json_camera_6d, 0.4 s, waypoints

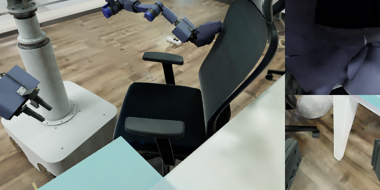R -301 54 681, 70 61 37, -15 63 -76, 41. L 296 -273 1179, 74 66 11, -42 58 -70, 30. Camera 1353, 0 -77 -64
{"right": {"position": [-0.301, 0.054, 0.681], "rotation": [0.699, -0.481, -0.530, -0.146, 0.629, -0.764], "gripper": 0.041}, "left": {"position": [0.296, -0.273, 1.179], "rotation": [0.524, -0.473, -0.709, -0.416, 0.584, -0.697], "gripper": 0.030}}

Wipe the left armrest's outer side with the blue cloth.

{"right": {"position": [-0.301, 0.054, 0.681], "rotation": [0.699, -0.481, -0.529, -0.146, 0.629, -0.764], "gripper": 0.041}, "left": {"position": [0.280, -0.271, 1.178], "rotation": [0.527, -0.471, -0.707, -0.419, 0.580, -0.699], "gripper": 0.000}}
